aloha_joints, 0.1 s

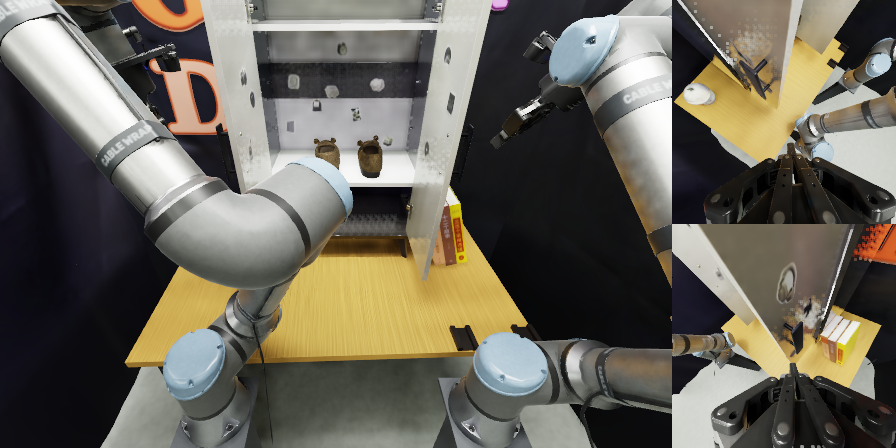R joints -87 -56 -91 -100 117 -31, 282 -305 567, 33 47 -82, 66 -74 -16, 0. L joints -29 -64 -72 -144 79 113, 232 351 558, 8 -24 -97, -79 -61 9, 1. Camera -342 28 791, 82 1 -57, 0 -100 0
[-0.503, -1.114, -1.263, -2.510, 1.383, 1.978, 0.01, -1.520, -0.983, -1.585, -1.737, 2.043, -0.537, 0.00]

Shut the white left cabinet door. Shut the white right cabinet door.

[-0.469, -1.171, -1.204, -2.582, 1.301, 2.059, 0.00, -1.622, -1.029, -1.565, -1.723, 2.144, -0.681, 0.00]
